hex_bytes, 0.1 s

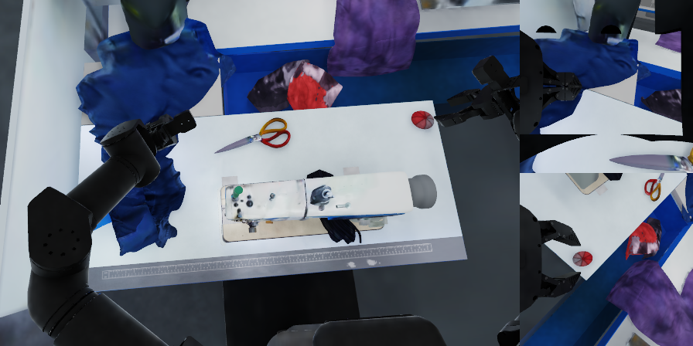R 574 845 379, -26 94 22, 65 0 76, 69. L -286 909 367, -12 80 58, 37 58 -73, 0. Camera 948, 1 98 21, 100 -1 0

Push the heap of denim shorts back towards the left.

8008008008008008005927EC8127E98017FD80AFFF
